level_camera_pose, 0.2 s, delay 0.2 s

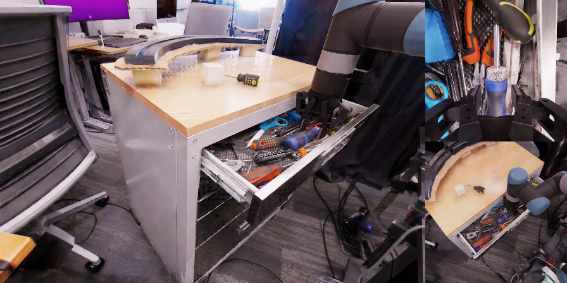R 288 264 475, 1 100 -3, 57 -3 -82, 42. Camera 186, 4 56 83, 100 -8 0
R572566369501600497557497418042

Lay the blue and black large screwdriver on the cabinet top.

R572567369502600497557497418042
